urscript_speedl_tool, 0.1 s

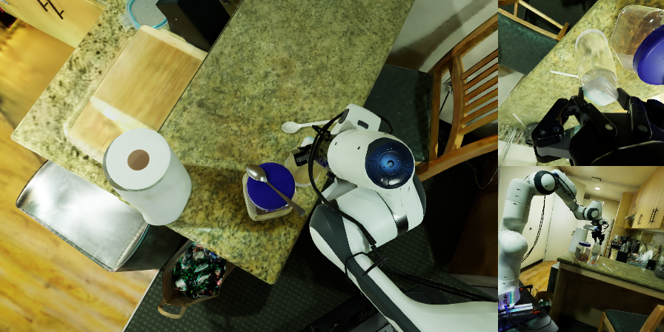R 150 791 257, -13 92 38, -94 0 -34, 61. Camera 997, 0 97 26, 100 0 0

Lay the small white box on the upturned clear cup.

speedl(in_tool([0.002, -0.001, 0.004, 0.02, -0.06, -0.02]), a=5)
rq_move(12)
